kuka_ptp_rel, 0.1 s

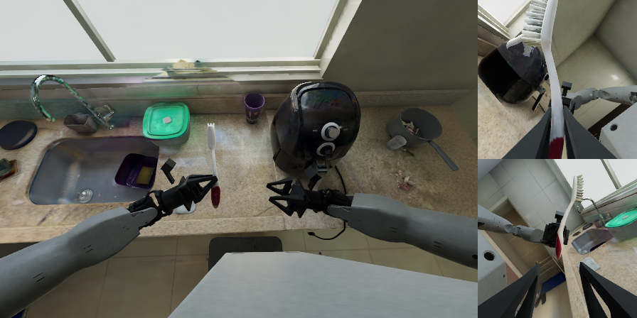R joints -23 -67 77 120 -80 20 40, 291 -43 213, 14 97 22, 82 1 -57, 53. L joints -16 72 -34 -125 93 -10 40, 323 125 248, 38 -90 20, -65 -11 75, 16. Torso joints -146. Base. Head 0 65. Camera 164 61 736, 41 -2 -91, -1 -100 1

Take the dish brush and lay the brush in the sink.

R: PTP_REL {A1 1.20, A2 -0.15, A3 -1.65, A4 -0.17, A5 -0.06, A6 -0.07, A7 0.79}
R: GRIP(54.9)
L: PTP_REL {A1 -2.25, A2 2.25, A3 1.92, A4 -0.73, A5 2.22, A6 -0.80, A7 -1.07}
L: GRIP(0.0)
